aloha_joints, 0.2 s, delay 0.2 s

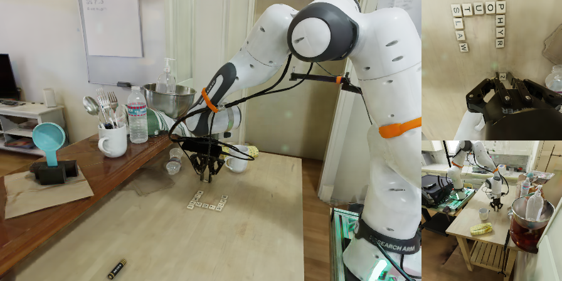R joints 17 29 -32 -122 28 144 52, 550 -157 15, 1 1 -100, 100 3 1, 31. Camera 209 639 517, 36 -86 -37, -92 -40 4
[0.293, 0.504, -0.567, -2.122, 0.484, 2.517, 0.911, 0.35]

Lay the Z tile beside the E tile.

[0.297, 0.509, -0.570, -2.122, 0.480, 2.523, 0.914, 0.11]
